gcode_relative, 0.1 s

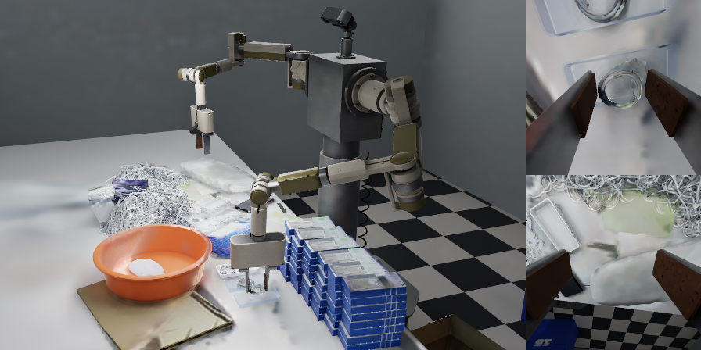R 440 -368 214, 0 1 -100, 14 -99 -1, 78. L 498 454 47, -2 -14 -99, -99 16 -1, 46. Camera 948 1738 883, -32 -88 -34, -94 34 0

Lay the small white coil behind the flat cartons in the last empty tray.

T1 G91 G1 X0.0 Y0.0 Z0.0 A0.0 B0.0 C0.0 S77.8
T2 G91 G1 X-0.5 Y0.6 Z-1.7 A0.0 B0.0 C0.0 S41.6
